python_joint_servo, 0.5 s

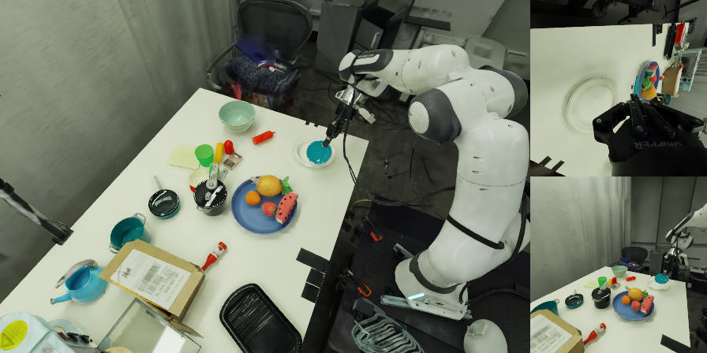R joints -38 31 -15 -101 42 96 -55, 451 -321 128, 18 68 -71, 20 68 71, 4. Camera 349 433 955, 25 -51 -83, -90 -44 0
arm.servo_j([-0.659, 0.533, -0.264, -1.759, 0.734, 1.670, -0.957])
arm.gripper.move(0.004)

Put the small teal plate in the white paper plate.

arm.servo_j([-0.756, 0.845, -0.233, -1.313, 0.731, 1.507, -0.965])
arm.gripper.move(0.000)
